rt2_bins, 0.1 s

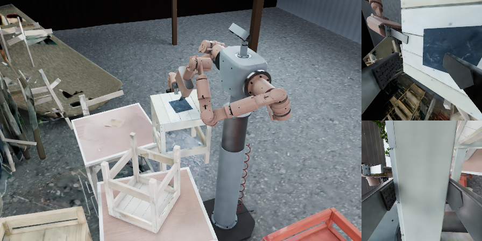R 333 -204 433, 24 97 -1, 0 -1 -100, 63. L 356 -88 533, 3 -56 -82, -7 82 -57, 77. Camera 906 1477 1471, -28 -78 -56, -94 34 0

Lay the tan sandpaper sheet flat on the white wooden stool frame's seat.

0 128 128 128 128 128 128 190 128 134 141 127 127 128 0
